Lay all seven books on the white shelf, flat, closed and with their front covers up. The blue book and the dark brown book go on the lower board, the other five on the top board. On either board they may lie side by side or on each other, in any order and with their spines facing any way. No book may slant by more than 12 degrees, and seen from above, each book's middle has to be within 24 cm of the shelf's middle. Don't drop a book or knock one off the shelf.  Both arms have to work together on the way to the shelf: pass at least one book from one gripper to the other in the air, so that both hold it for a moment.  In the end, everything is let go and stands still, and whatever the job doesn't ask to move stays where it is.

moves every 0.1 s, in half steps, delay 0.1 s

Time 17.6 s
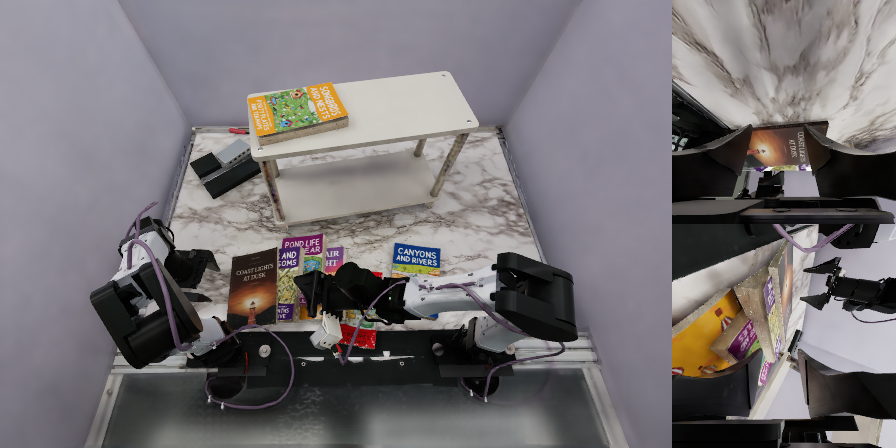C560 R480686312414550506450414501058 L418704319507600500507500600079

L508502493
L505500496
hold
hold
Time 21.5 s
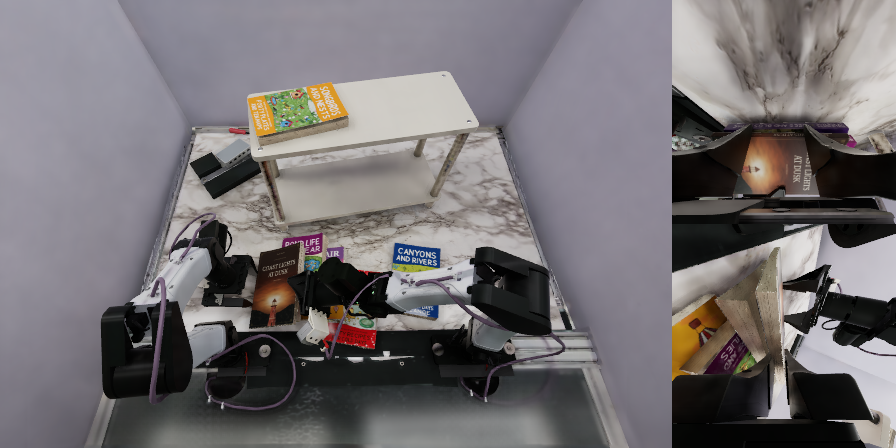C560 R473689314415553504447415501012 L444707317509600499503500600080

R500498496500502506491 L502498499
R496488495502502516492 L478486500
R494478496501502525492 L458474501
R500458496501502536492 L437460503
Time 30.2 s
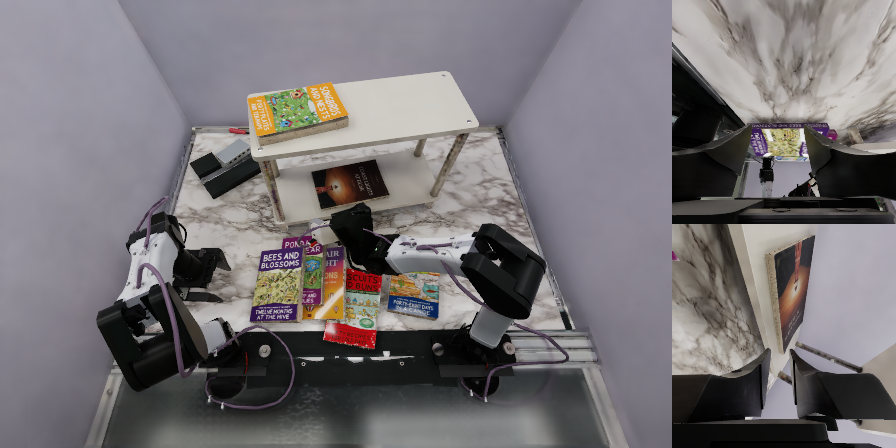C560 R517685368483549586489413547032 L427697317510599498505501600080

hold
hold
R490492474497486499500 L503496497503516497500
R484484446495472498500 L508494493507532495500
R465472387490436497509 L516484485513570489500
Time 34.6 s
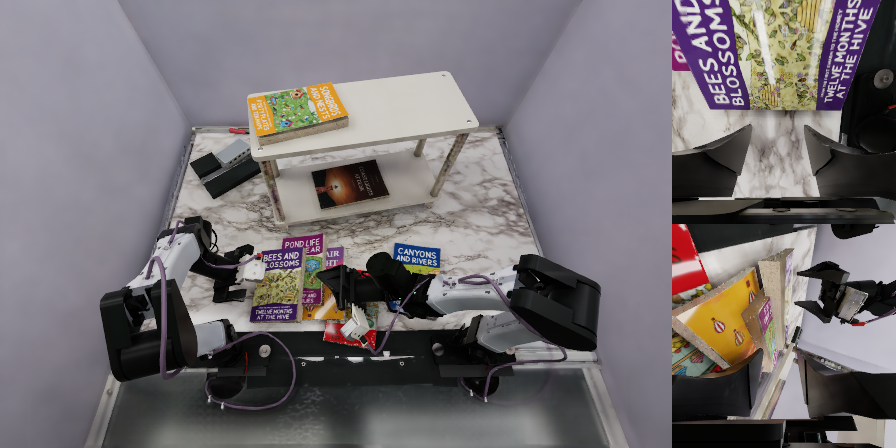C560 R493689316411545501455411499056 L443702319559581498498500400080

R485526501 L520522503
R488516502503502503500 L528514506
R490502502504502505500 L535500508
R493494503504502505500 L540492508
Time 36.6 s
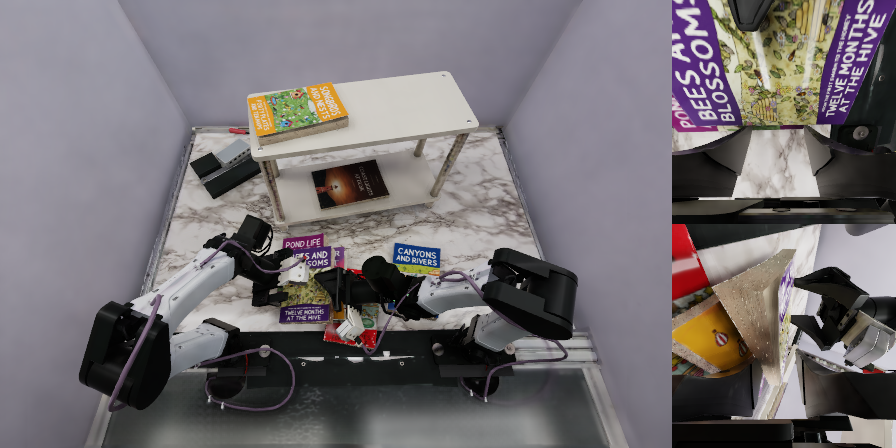C560 R491693317410544502456410498048 L467702316556583495498495400080

R499496498498500511475 L519484521509498495500
R496486500499500515484 L517484521510500494500
R496482500500498517476 L517486521510500494500
R492476501501498519484 L517484521510500494500
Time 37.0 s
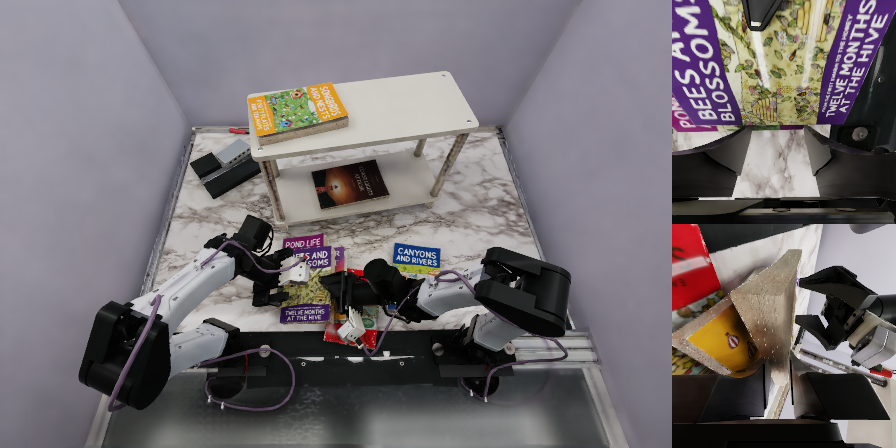C560 R492695317410543503457410500024 L467702316556583495499495400080

R492474501500498517477 L502476521510500494500
R491476499499496513479 L487468522510500494500
R493468498498496511480 L465456520510500494500
R497462499497496510480 L444444517509502496500
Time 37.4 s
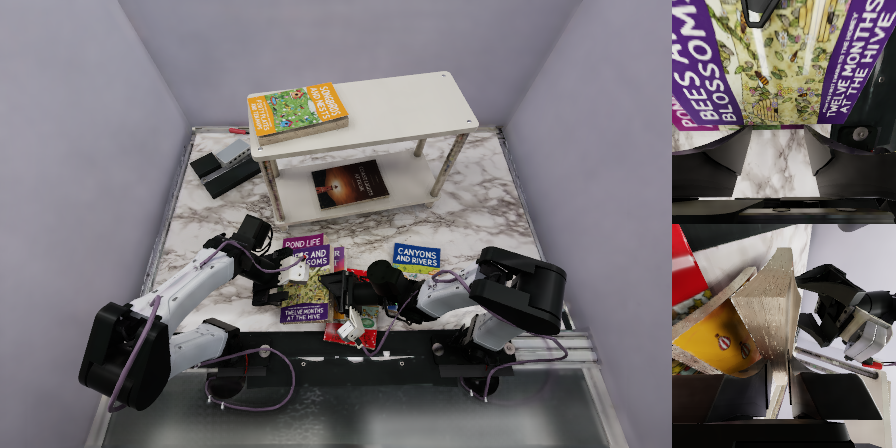C560 R492693317407538504462407500020 L466701317557582497500496400080

R510436498499496513490 L430442508506504498500
R521408498498496518490 L428444496502508499500
R531382497499496524490 L440456484498512501500
R535366502501498530490 L455466479496514501500
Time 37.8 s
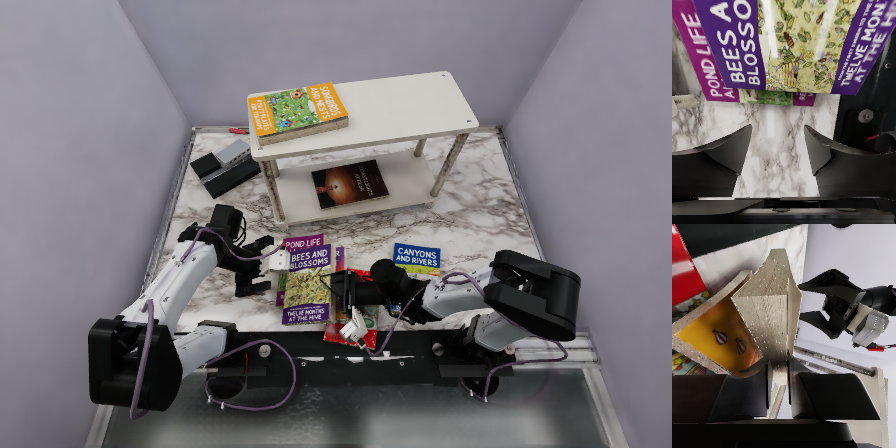C560 R494689316407536503464407501019 L456693322558581503504501400080

R529380502502496527490 L476480477494514500500
R522404500502496523490 L488486481496510500500
R512440498501494515490 L494490485496506500500
R506462498500496511490 L496490491
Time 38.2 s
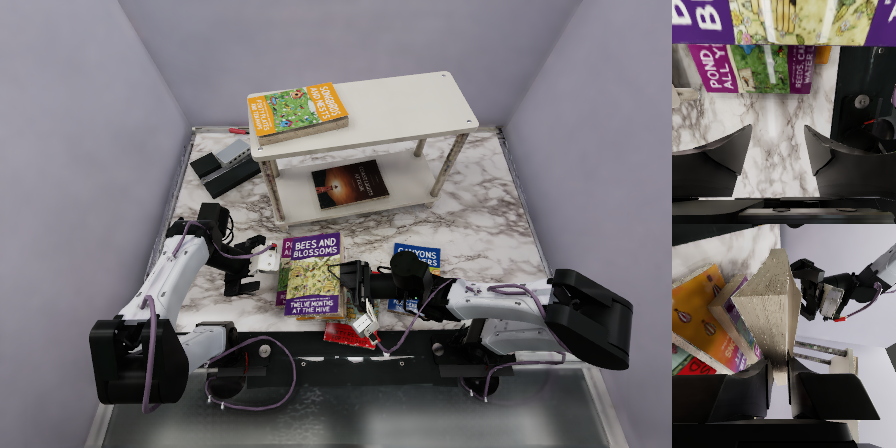C560 R498675317404527503473404501019 L452691321558581500500501400080

R502468499502496510490 L495490493
R499462503504496511490 L495490493
R499456503506496515490 L496490495
R497454503506496515490 L497494497
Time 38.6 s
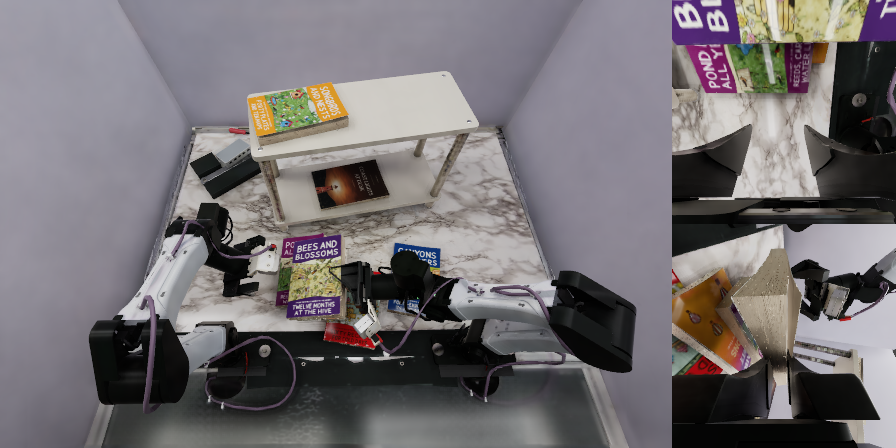C560 R499676316404529502471404504019 L452691320558581499499500400080

R497454503508498514490 L499498498
R496458501507498512490 L499500498
R494468502506498510490
R495478504505500507490
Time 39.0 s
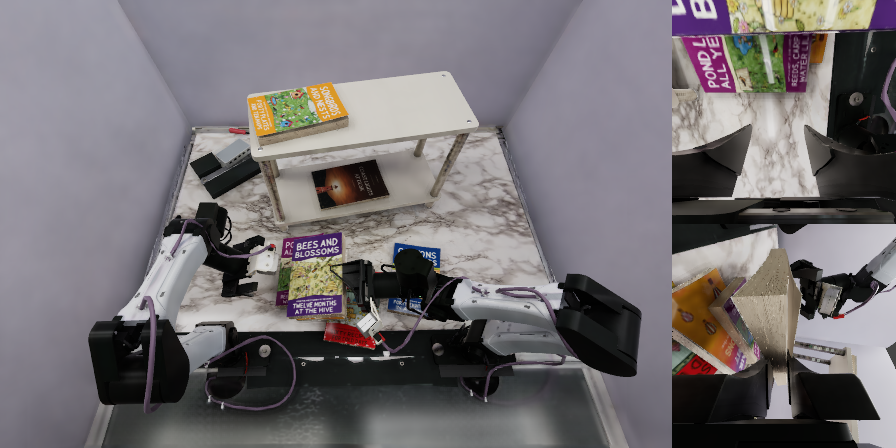C560 R499673316403525501475403503019 L452690319558581498498499400080

R494486507504500505490
R496490506
R495492504
R495494504
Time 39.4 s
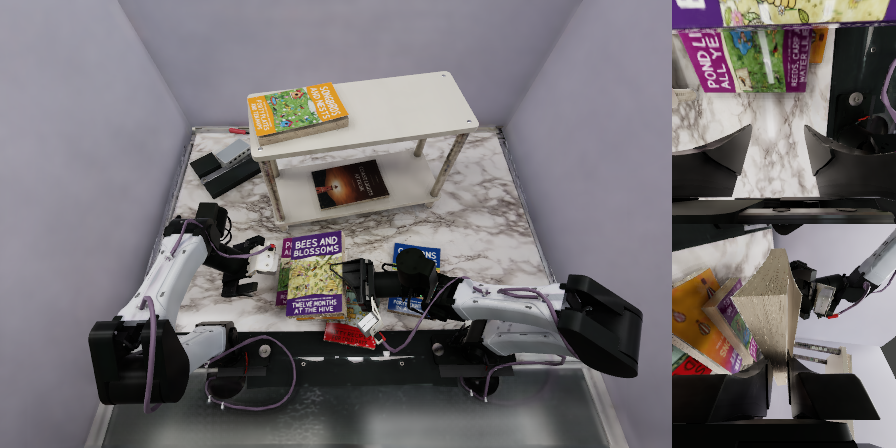C560 R499671316403523501477403502019 L452690319558581498498499400080

R497498503
R496498501
hold
hold
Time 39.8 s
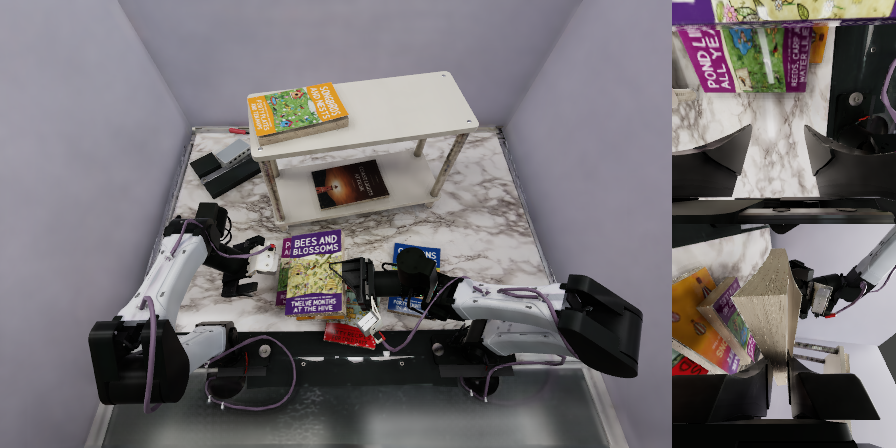C560 R499670316402522501478402501019 L452690319558581498498499400080

R498506501
R500506500
R500506500
hold
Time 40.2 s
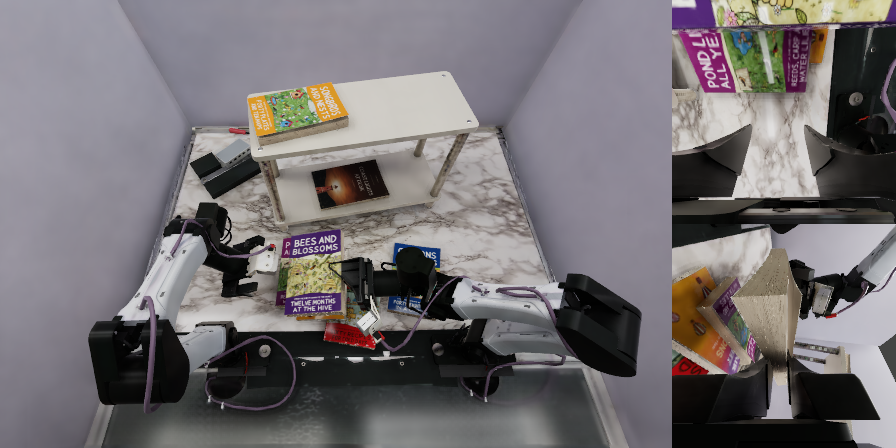C560 R498670316403523501477403501019 L452690319558581498498499400080

hold
R513482506500510500490
R525462510500518500490
R552418518500536500490
R573378523500550500490
R588358528495562498490
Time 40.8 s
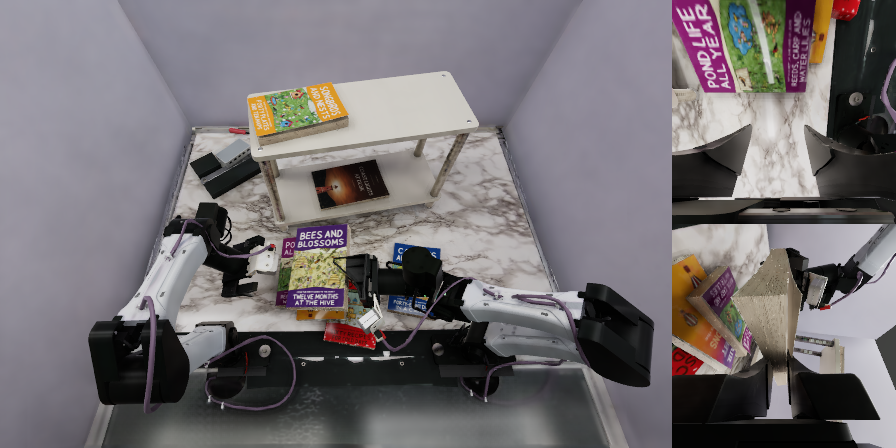C560 R502663318403521510479402500019 L452690319558581498498499400080

R597368533491568493490
R604398541483574485490
R609428548479578478490
R613438553478580476490
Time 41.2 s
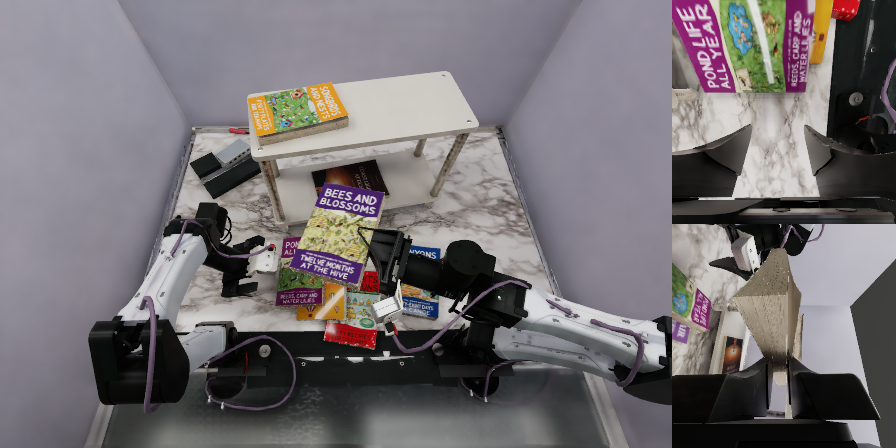C560 R513630320407510535490401501019 L452690319558581498498499400080

R618428555481582477490
R622426571485584482490
R620430584487584484490
R618452607487584484490
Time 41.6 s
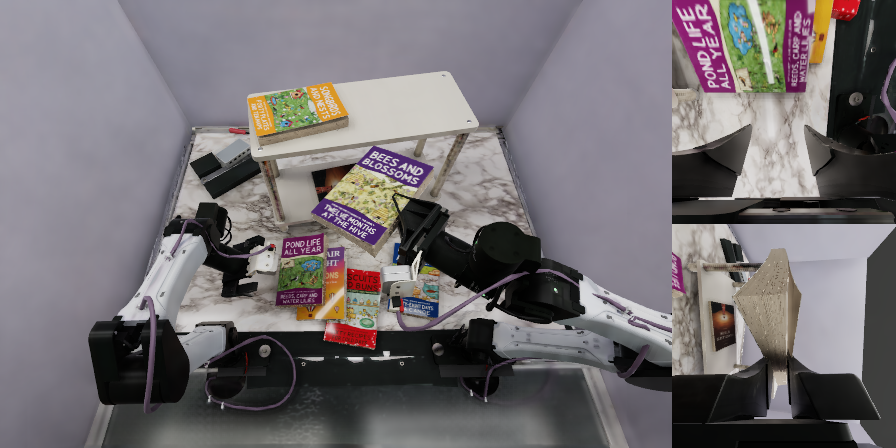C560 R526611327424514563490401510019 L452690319558581498498499400080

R617464624487584484490
R604480636488576485490
R585488632489564487490
R558506628490544491490
